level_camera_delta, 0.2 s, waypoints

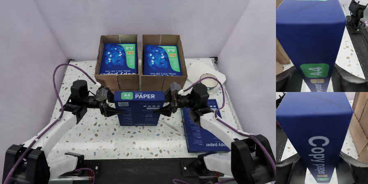R 71 636 323, -100 2 0, 0 3 100, 49. L -90 636 322, 99 10 1, 1 -1 -100, 48. Camera 851, -1 84 54, 100 2 0

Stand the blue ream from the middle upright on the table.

R502479496507498503463 L502493493497501500469
